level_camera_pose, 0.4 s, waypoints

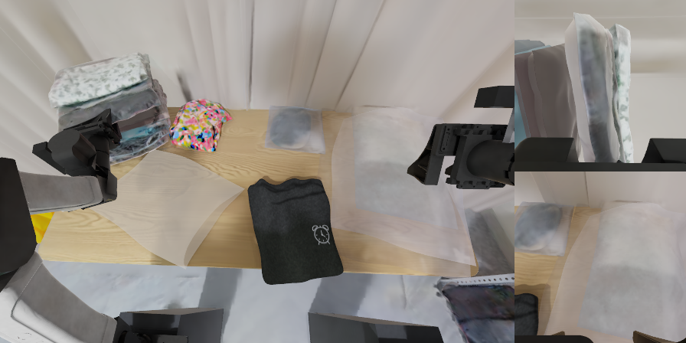R 346 342 219, 2 68 73, 100 0 -2, 73. L -409 398 443, -41 0 91, 1 -100 0, 18. Camera 571, 0 84 54, 100 0 0
R586586305502568573600500498073 L398599361459500591501400500018

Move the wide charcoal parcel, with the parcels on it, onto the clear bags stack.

R586579302 L412598355474495596501400495000
